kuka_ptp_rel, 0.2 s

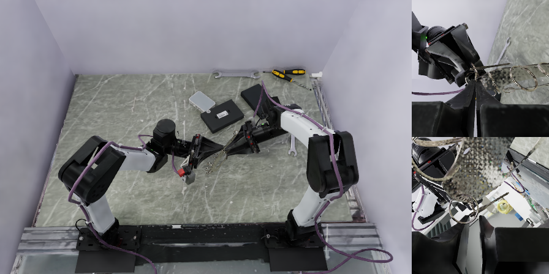R joints 11 99 66 -54 -66 40, 242 -90 178, -16 90 -41, -54 -43 -72, 13. L joints -36 101 41 49 66 84, 250 -55 171, -22 -97 -6, -24 12 -96, 2. Camera -178 11 957, 52 -3 -86, -2 -100 2

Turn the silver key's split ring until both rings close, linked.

R: GRIP(18.0)
L: GRIP(0.0)
